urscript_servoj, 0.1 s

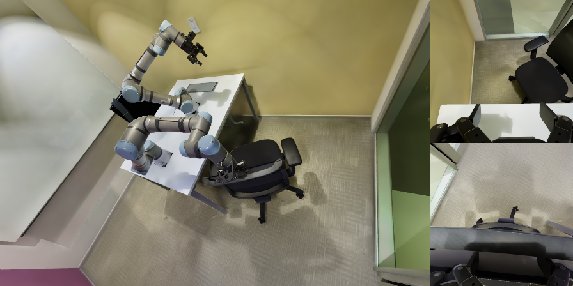R joints -83 -131 -54 -82 90 65, 797 -316 195, 6 1 -100, -85 -53 -6, 87. L joints -44 -53 -110 -85 70 42, 373 344 425, 49 2 -87, 1 -100 -1, 87. Camera 1159 -544 970, -56 37 -74, 82 38 -42
servoj([-1.4406, -2.2821, -0.9350, -1.4302, 1.5670, 1.1346]) # right
rq_move(2) # right
servoj([-0.7616, -0.9193, -1.9215, -1.4869, 1.2233, 0.7264]) # left
rq_move(0) # left

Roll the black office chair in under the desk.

servoj([-1.4093, -2.2728, -0.9453, -1.4305, 1.5666, 1.0954]) # right
rq_move(0) # right
